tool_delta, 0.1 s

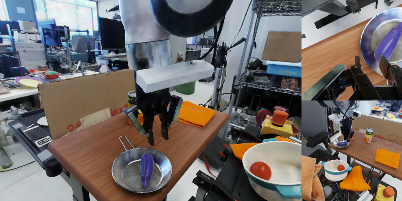R 28 226 339, 16 99 -3, -88 12 -47, 36. Camera 303, 2 36 93, 100 -5 0

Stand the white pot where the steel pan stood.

R545475490504508502500
